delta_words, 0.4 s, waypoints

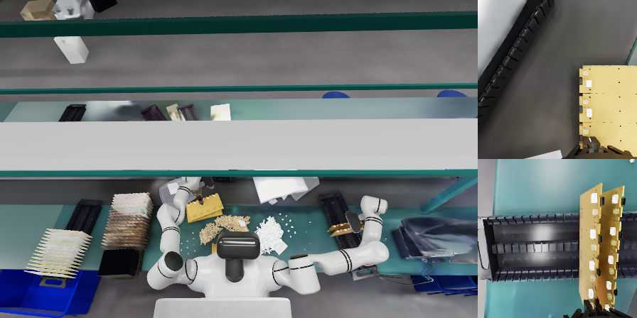R 614 1211 382, 27 96 5, -19 1 98, 6. L -264 1313 577, 1 100 5, 38 5 -92, 6. Camera 1346, -2 83 55, 100 3 0

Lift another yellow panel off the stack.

R down 12 tipaway 0 close 6 L right 7 up 12 near 7 tipaway 0 close 6
